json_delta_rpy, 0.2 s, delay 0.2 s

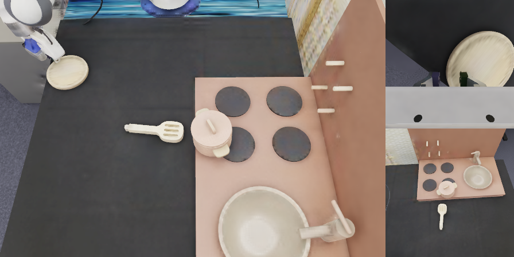R 292 -364 31, 15 19 -97, 61 75 24, 29. Camera 912 88 749, -45 -1 -89, 1 100 -1

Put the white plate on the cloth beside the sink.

{"arm": {"grip": 0.35}}
